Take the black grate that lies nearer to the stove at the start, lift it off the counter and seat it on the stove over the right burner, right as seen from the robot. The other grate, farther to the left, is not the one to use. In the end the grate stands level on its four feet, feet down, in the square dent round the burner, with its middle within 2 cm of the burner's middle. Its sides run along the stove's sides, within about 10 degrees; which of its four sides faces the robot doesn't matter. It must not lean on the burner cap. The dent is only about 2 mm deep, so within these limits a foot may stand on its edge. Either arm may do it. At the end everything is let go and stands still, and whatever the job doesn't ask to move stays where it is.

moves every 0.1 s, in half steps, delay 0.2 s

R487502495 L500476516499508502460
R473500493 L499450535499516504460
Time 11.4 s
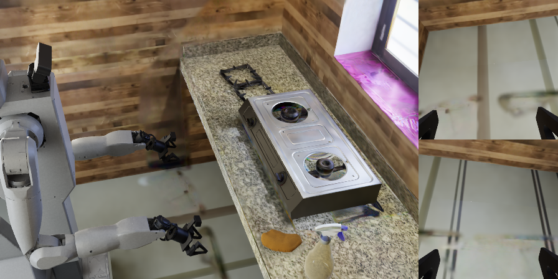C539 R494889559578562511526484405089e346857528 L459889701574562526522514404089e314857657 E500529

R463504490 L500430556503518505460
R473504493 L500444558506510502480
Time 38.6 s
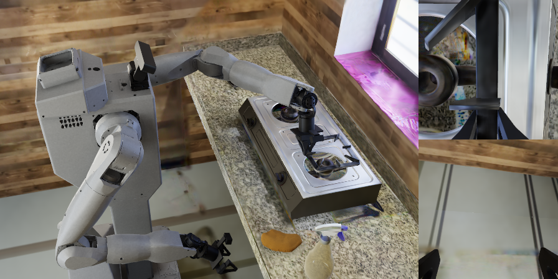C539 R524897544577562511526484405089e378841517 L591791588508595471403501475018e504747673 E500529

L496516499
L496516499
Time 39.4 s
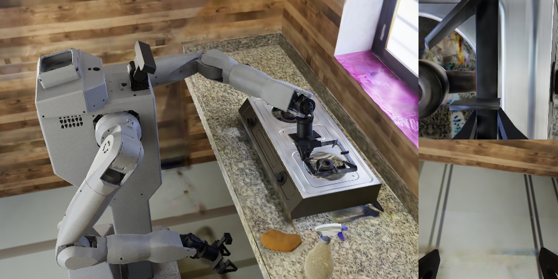C539 R524897544577562511526484405089e378841517 L590796587508595470403501477018e504750674 E500529

L498508501
L499512502
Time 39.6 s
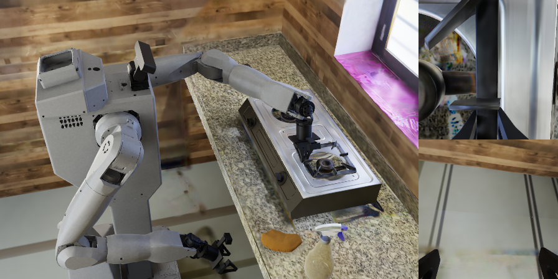C539 R524897544577562511526484405089e378841517 L590798586508595470403501477018e504750674 E500529

L499518504
L499520502
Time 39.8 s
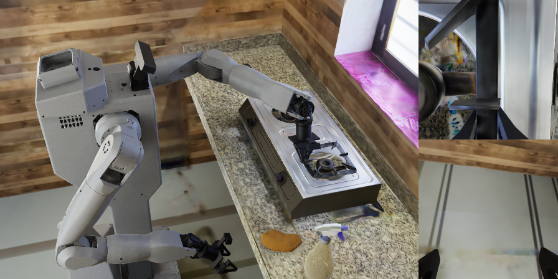C539 R524897544577562511526484405089e378841517 L589798586508595470403501477018e504750674 E500529

L499516502
L499514502
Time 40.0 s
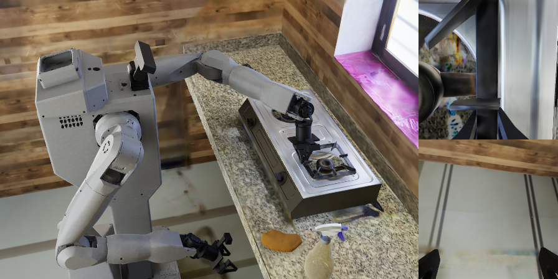C539 R524897544577562511526484405089e378841517 L589800586508595470403501477018e504751675 E500529

L499514502
L499514502
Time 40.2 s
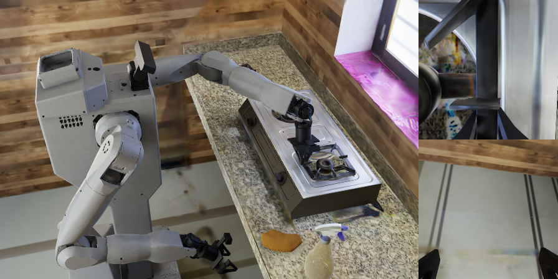C539 R524897544577562511526484405089e378841517 L589801586508595470403501477018e504752675 E500529

L499516502
L499516502
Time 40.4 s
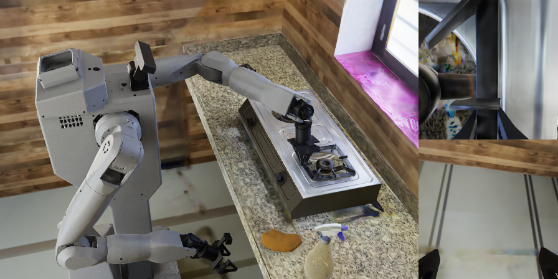C539 R524897544577562511526484405089e378841517 L589802586508595470403501477018e504753675 E500529

L499516504
L499514504
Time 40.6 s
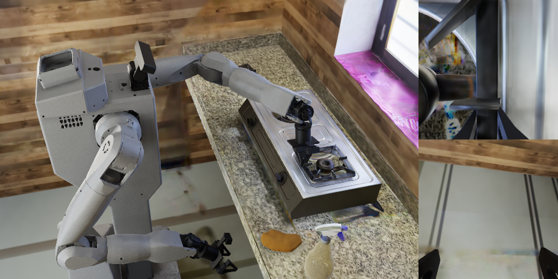C539 R524897544577562511526484405089e378841517 L589803586508595470403501477018e504753675 E500529

L499518502
L499520504
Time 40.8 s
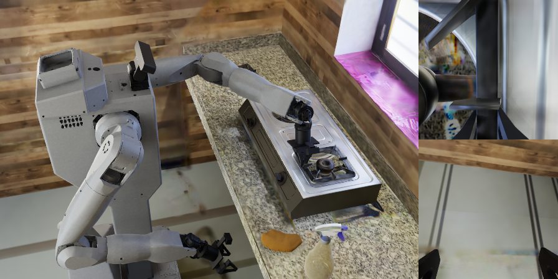C539 R524897544577562511526484405089e378841517 L589803586508595470403501477018e504754675 E500529

L499522504
L500500500
